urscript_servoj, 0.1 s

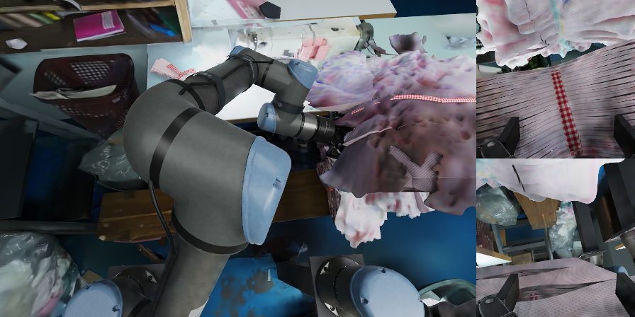R joints -135 -130 -80 -120 121 27, 334 -618 147, -15 89 -44, -98 -8 17, 88. L joints -121 -135 -74 -187 -29 43, 405 -378 168, -10 -95 -28, 97 -16 19, 87. Camera 95 22 792, 38 -4 -92, -4 -100 3
servoj([-2.3642, -2.2642, -1.3932, -2.0881, 2.1182, 0.4761]) # right
rq_move(0) # right
servoj([-2.1117, -2.3508, -1.2989, -3.2591, -0.5116, 0.7452]) # left
rq_move(1) # left

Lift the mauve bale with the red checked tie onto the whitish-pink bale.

servoj([-2.3664, -2.2703, -1.3858, -2.0944, 2.1145, 0.4739]) # right
servoj([-2.1137, -2.3622, -1.2781, -3.2713, -0.5093, 0.7583]) # left
